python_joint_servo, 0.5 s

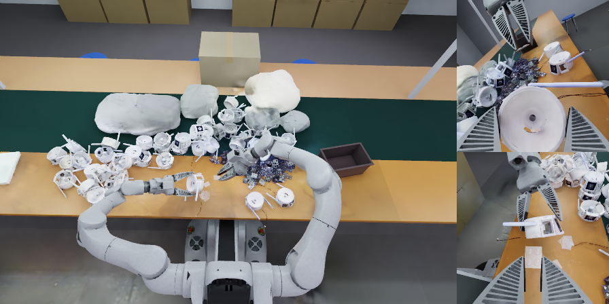R joints 31 -27 -141 -80 82 5 54, 515 42 222, -14 67 -73, 98 17 -3, 25. L joints -2 74 131 -78 -44 -52 -33, 506 189 150, 30 -86 -42, -89 -10 -45, 106. Camera -92 16 1373, 55 -1 -83, 1 -100 2
right.servo_j([0.544, -0.476, -2.467, -1.404, 1.424, 0.081, 0.938])
right.gripper.move(0.025)
left.servo_j([-0.031, 1.289, 2.279, -1.367, -0.760, -0.907, -0.574])
left.gripper.move(0.106)

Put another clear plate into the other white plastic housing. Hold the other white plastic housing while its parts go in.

right.servo_j([0.491, -0.439, -2.432, -1.268, 1.383, 0.195, 1.083])
right.gripper.move(0.018)
left.servo_j([0.086, 1.225, 2.245, -1.335, -0.647, -1.045, -0.377])
left.gripper.move(0.066)
